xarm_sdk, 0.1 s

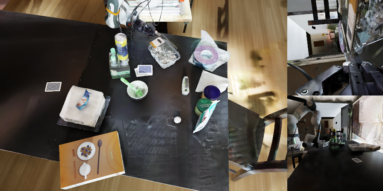R 307 55 86, 49 87 -10, -11 -6 -99, 4. Camera 1186 -33 950, -46 0 -89, -1 100 0
arm.set_servo_cartesian([307.5, 55.5, 85.6, -95.9, 3.6, -29.6])
arm.set_gripper_position(35)

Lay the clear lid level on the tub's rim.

arm.set_servo_cartesian([310.8, 55.4, 77.7, -94.0, 3.6, -30.4])
arm.set_gripper_position(3)
